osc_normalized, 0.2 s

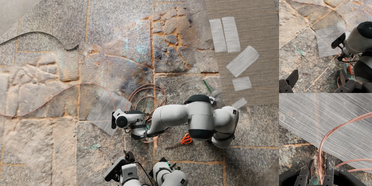R 471 152 32, 0 0 -100, 66 -75 0, 29. L 347 302 403, 49 -1 -87, 0 -100 2, 89. Camera 430 56 1329, 9 -10 -99, -73 -69 0

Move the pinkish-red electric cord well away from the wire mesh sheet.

[-0.010, 0.001, -0.027, 0.001, 0.000, 0.014, 0.36, 0.000, 0.000, 0.000, 0.000, 0.000, 0.000, -1.00]
